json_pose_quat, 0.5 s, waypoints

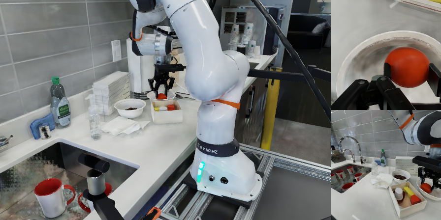R 448 -404 62, 0 3 -100, 58 82 2, 47. Camera -239 672 526, 48 -78 -39, -85 -52 0
{"arm": {"position": [0.448, -0.404, 0.062], "rotation": [0.003, -0.303, -0.953, -0.013], "gripper": 0.047}}

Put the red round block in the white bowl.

{"arm": {"position": [0.450, -0.412, 0.053], "rotation": [-0.001, -0.299, -0.954, -0.002], "gripper": 0.007}}
